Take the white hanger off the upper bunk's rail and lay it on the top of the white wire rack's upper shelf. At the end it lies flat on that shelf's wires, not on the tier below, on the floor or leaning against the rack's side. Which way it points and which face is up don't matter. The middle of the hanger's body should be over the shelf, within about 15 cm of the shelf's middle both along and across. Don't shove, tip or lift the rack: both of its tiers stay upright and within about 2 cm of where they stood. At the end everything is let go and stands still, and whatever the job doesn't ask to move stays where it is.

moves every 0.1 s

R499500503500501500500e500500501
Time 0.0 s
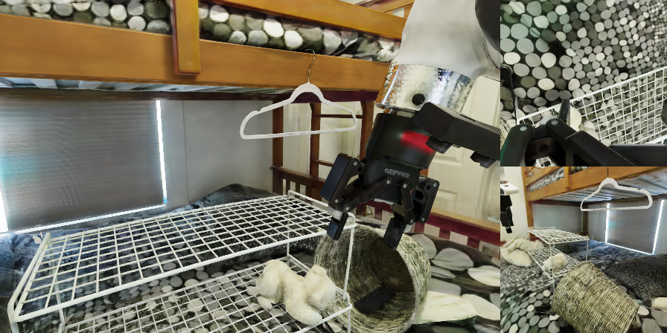C512 R536551335471596499407472477088e647488258

R498498510501503502500e499499502
R496496521502507504500e499497504
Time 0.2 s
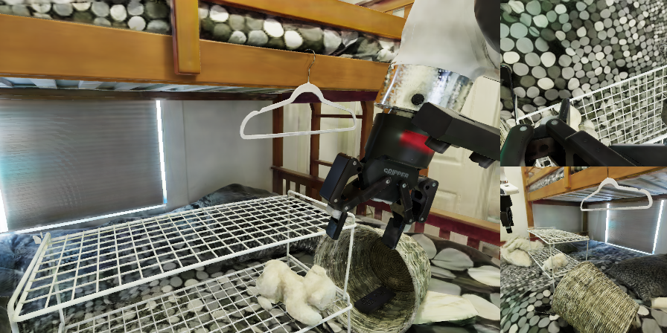C512 R535551336470595500407471477088e646488258

R494493535504512507500e498495507
R494491549505517509500e496493511
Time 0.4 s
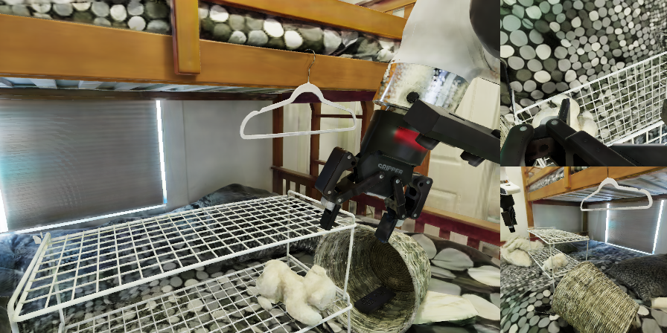C512 R534550341466594503407467482088e646487259

R495490561506521510500e495491514
R497488571507524512500e494489517
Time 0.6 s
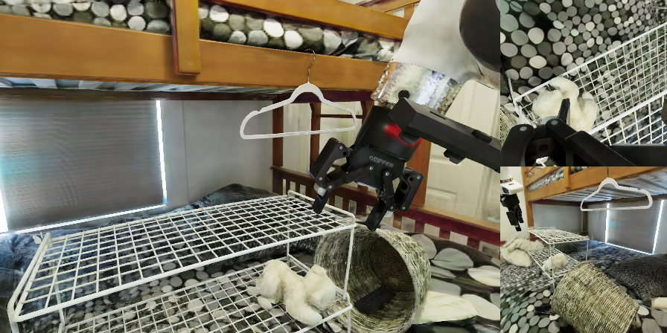C512 R533548350461592510408462490088e646486261

R499485578507526514500e493488519
R502483583507528516500e492487521
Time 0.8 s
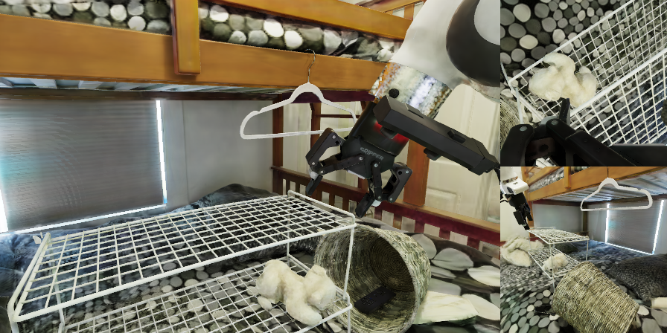C512 R533545361456588520411455501088e645485263

R506481586508529518500e491487522
R511479587508530519500e491488523
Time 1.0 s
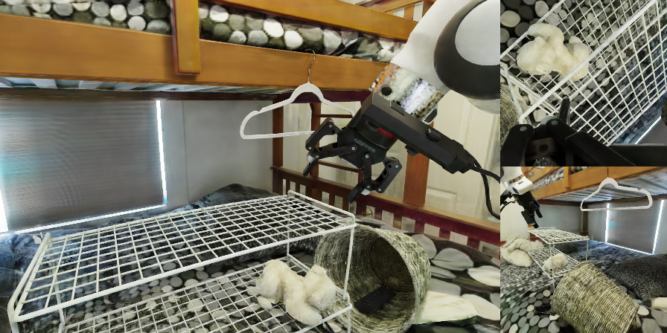C512 R534542374451582530416446511088e644483266

R516477585508530520500e491488523
R520476582509529521500e491489523
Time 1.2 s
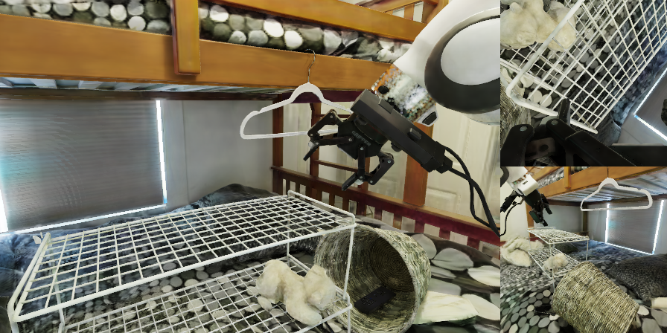C512 R536538387448575542425437520088e643481270

R524474578509528522500e491490523
R528474573509527522500e491490523
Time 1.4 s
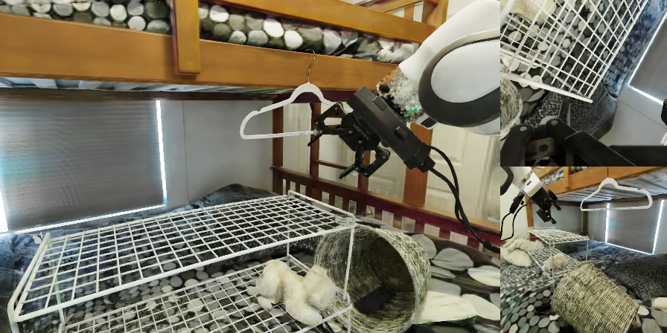C512 R540534399447566553437427527088e642480273

R531475566509525522500e491491523
R532475558509522522500e492492522
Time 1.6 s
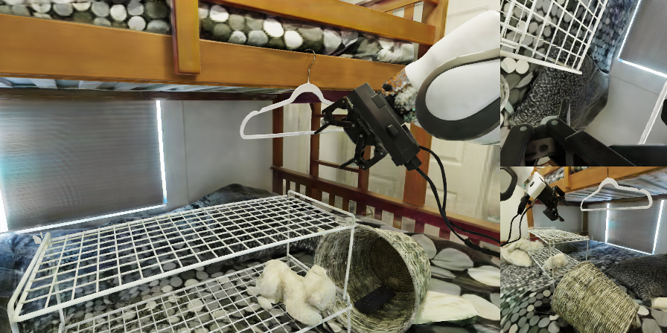C512 R545530409447557564449419530088e641479276

R532476550508519522500e492493520
R531478542508517520500e493494519
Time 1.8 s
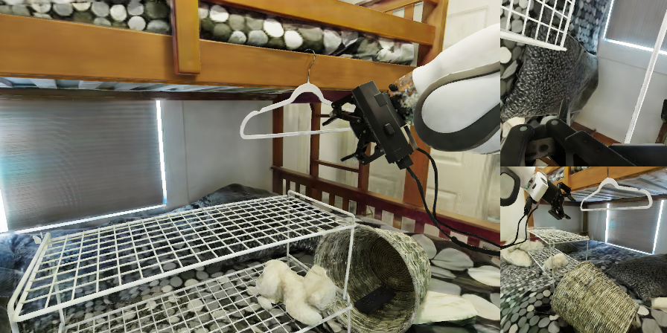C512 R550526416448547571461413530088e640478279

R529479535507515519500e493495517
R525481527507512517500e495496515
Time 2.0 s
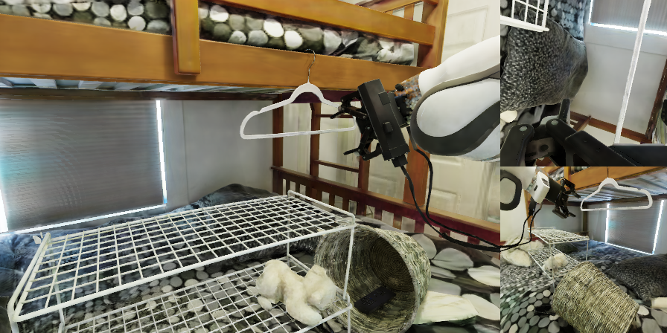C512 R554523422450540577472408529088e639477282

R521485521506509515500e496497513
R516489515504507512500e497498510
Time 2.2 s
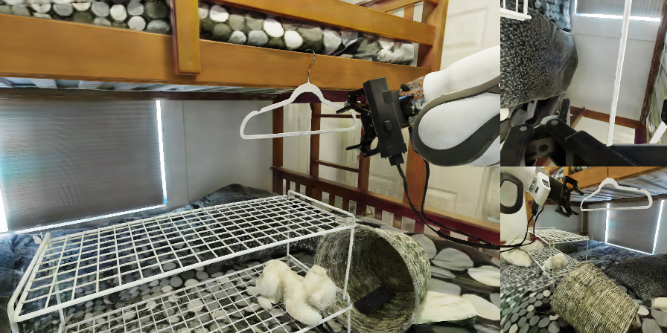C512 R558521425451533581479406526088e639476284

R512493510503505508500e497498507
R507495505502503505500e498499503
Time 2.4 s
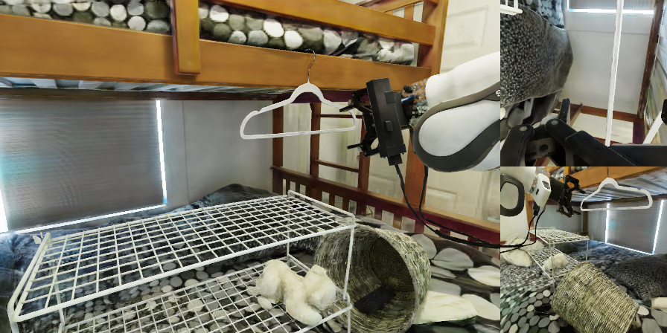C512 R559520426452530582483405525088e638476285

R504496503501501503500
R503498502
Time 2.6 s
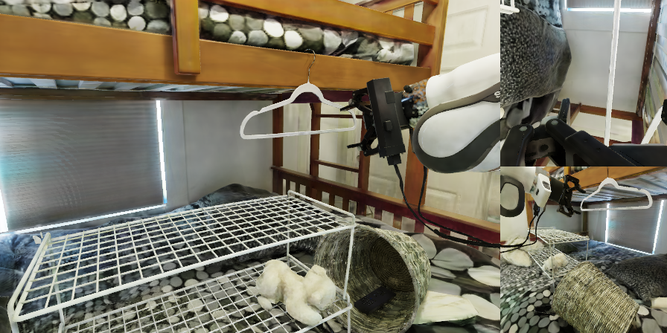C512 R559520426452530583484405525088e638476285

R503498501
R501498500
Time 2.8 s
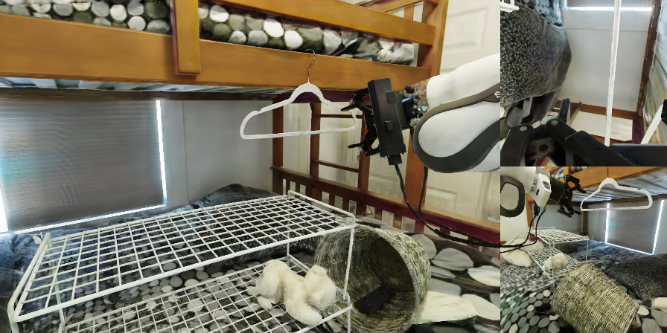C512 R560520426452530583484405525088e638476285

R500497500
hold
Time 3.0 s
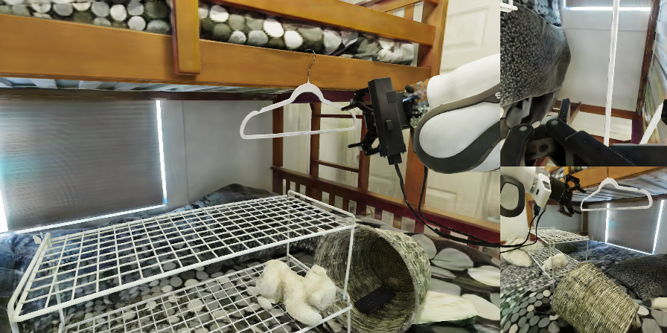C512 R560520426452529583485404525088e638476285

hold
hold
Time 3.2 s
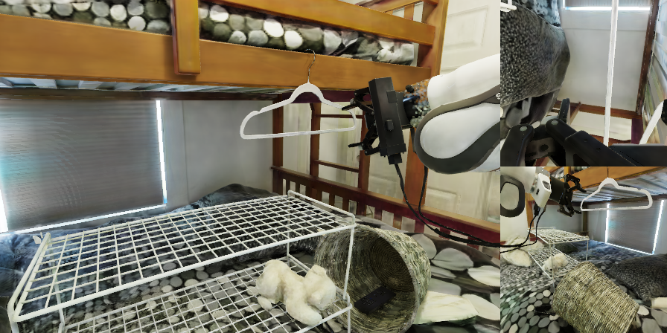C512 R560520427452529583485404525088e639476285

hold
hold
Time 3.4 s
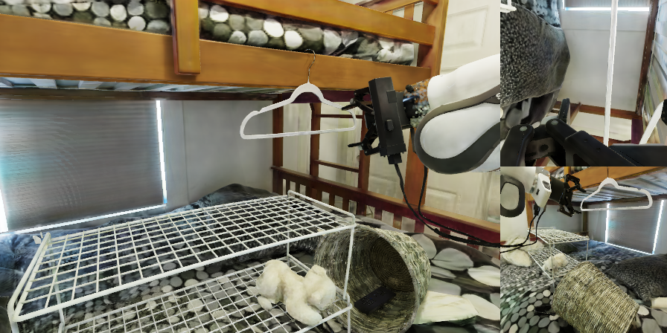C512 R560519426452529583485404525088e639476285

hold
hold
hold
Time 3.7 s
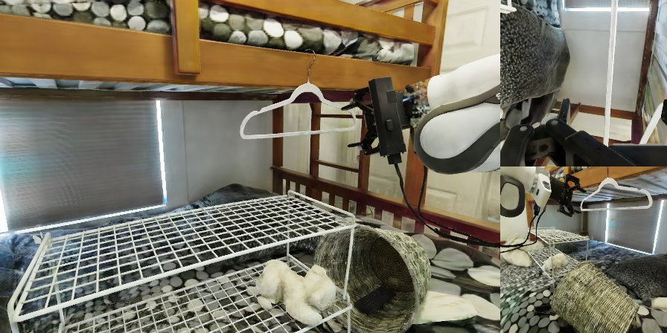C512 R560519426452529583485404525088e639476285

R494501510500500500460
R488502520501501501460
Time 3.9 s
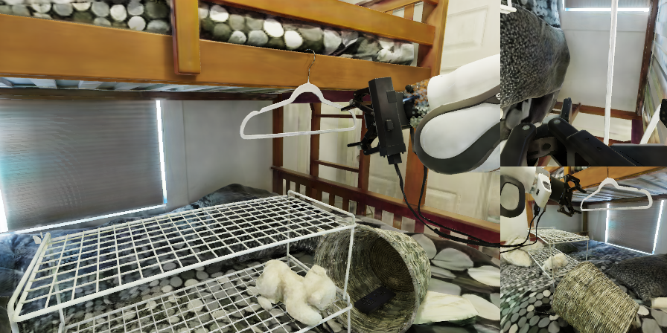C512 R560520427452529583486404525080e638476286

R481504533502501501463
R475505544502501501473
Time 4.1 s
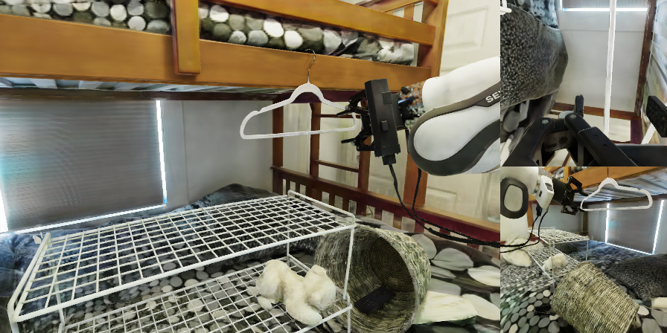C512 R558520429451528583487404524059e637475290

R474506548502501501484
R472506552503501501494
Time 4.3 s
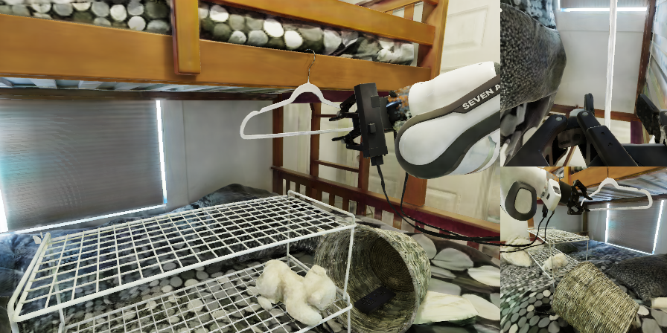C512 R555521435451527583487404524048e633474297

R472506552503501501500
R475504547
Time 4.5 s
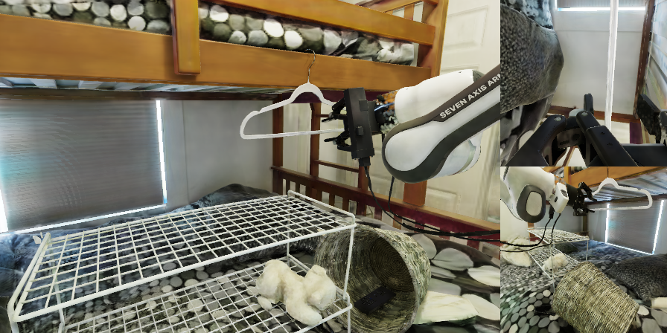C512 R551522441451526583488403523048e628474303

R477504543
R480503538
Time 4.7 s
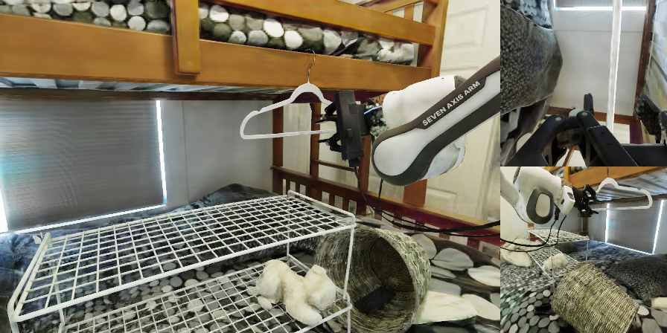C512 R549524446451525583488403522048e623474308

R483502533
R486501527
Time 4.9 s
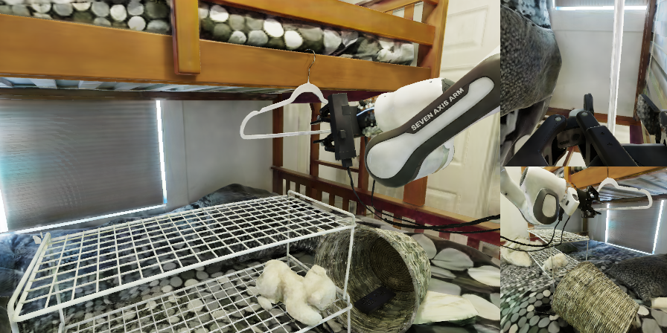C512 R547524450451525584488403522048e620475312

R488500523
R490500520
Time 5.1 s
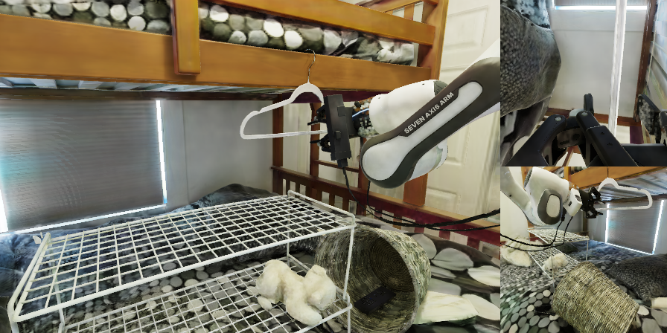C512 R545525452451525584488403522048e618475314

R491500518
R492500517
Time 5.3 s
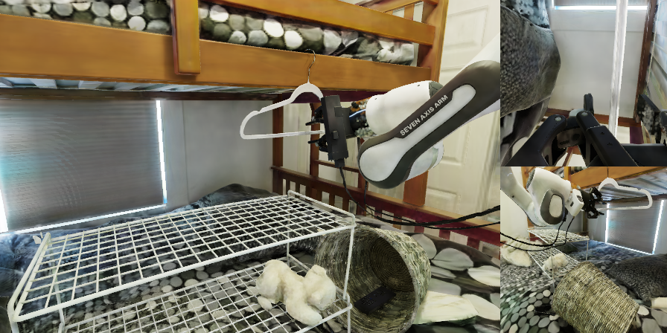C512 R544525454451525584488403522048e617475315

R492500516
R492500516
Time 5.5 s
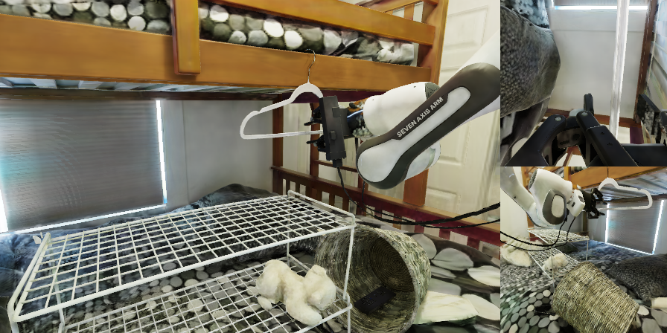C512 R544525455451525584488403522048e615476316

R493500514
R495500512
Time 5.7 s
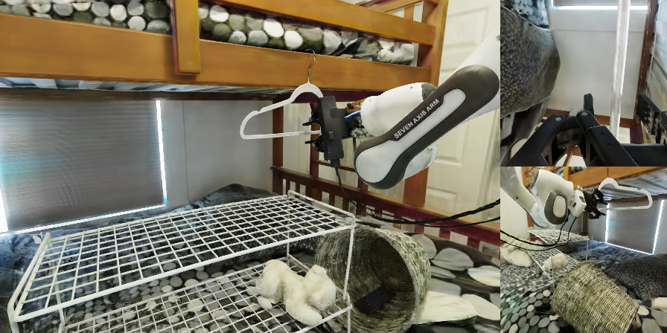C512 R543525456451525584488403522048e614476317

R497499510
R498499508
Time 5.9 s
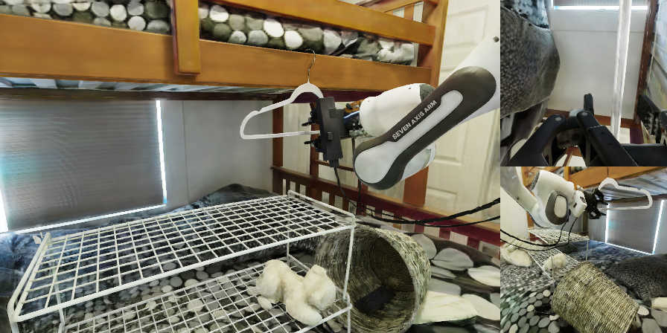C512 R543526456451525584488403522048e614476318

R498498507
R498498507
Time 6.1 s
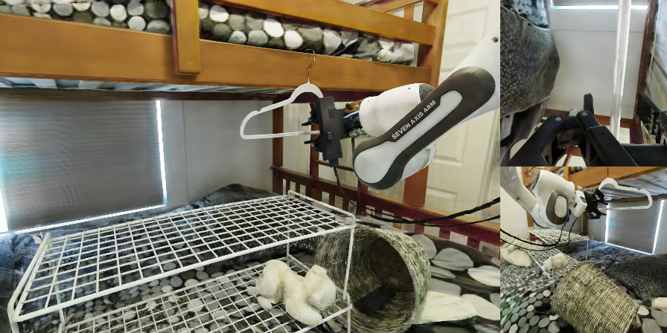C512 R542525457451525584488403522048e614476318

R499499506
R499500505
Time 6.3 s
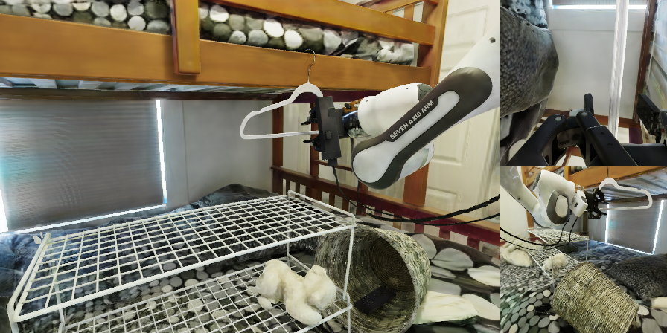C512 R542525458452524584488403521048e613477318

R500501503
hold
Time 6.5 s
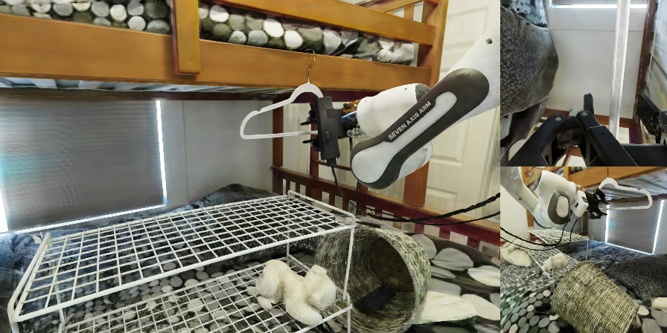C512 R542525458452524584488403521048e613477319

hold
hold
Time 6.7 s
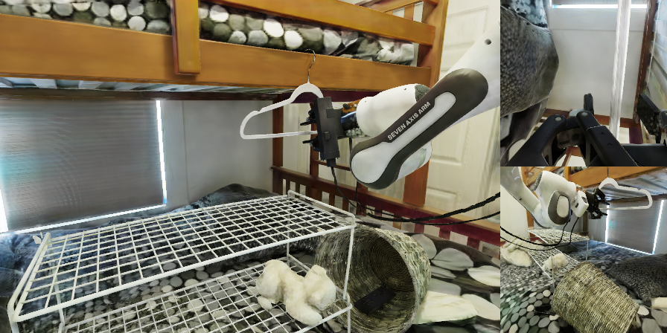C512 R542525458452524584488403521048e612477319

hold
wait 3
R501500499500500500460
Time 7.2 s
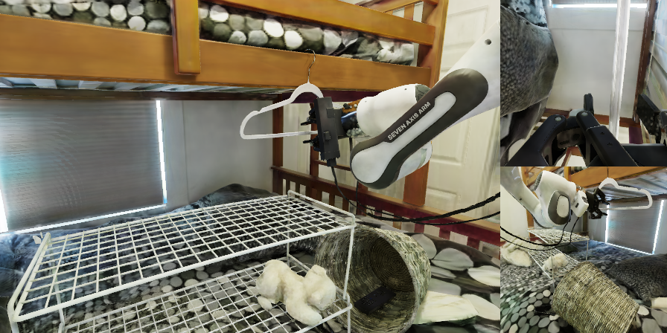C512 R542525459452524584488403521047e612477319

R500500499500500500460
R500500499500500500460
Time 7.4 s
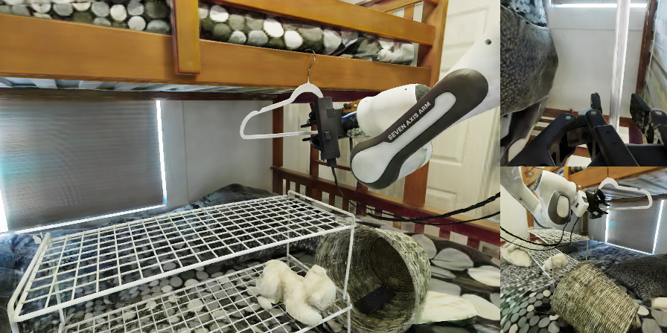C512 R542525459452524584488403521030e612477319

R500500499500500500465
R500500499500500500475
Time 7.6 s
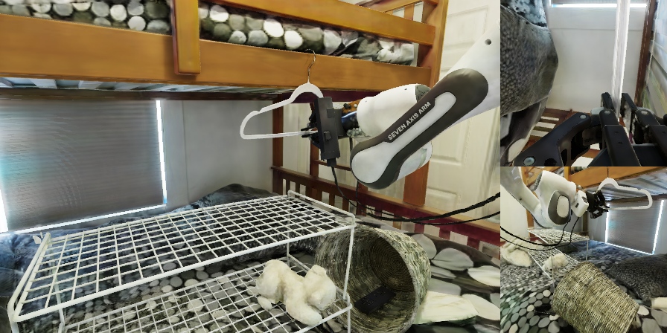C512 R542525459452524584488403521013e612477319

R500500499500500500485
R500500499500500500489
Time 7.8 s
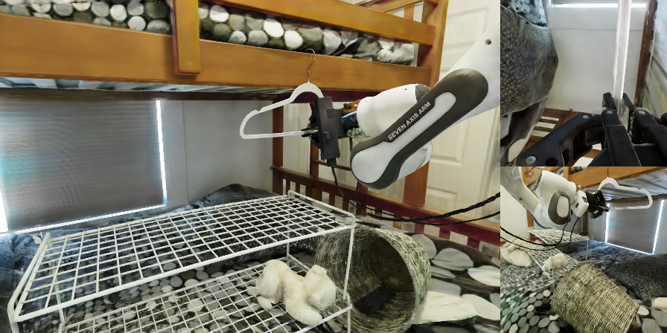C512 R542525459452524584488403521011e612477319

R500500499500500500489
R500500499500500500489
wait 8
R501489499
R501477499
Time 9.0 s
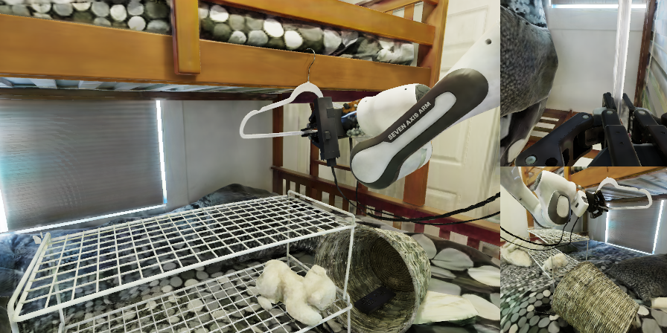C512 R542525458452524584489403521011e613477319

R502464497
R504455495
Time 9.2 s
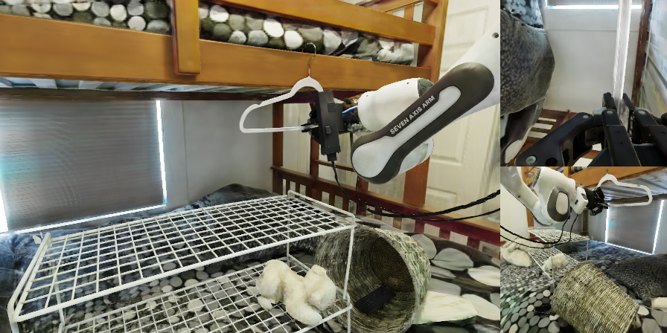C512 R542520458451523584489403520011e615476317

R512463484
R519475472498500498490
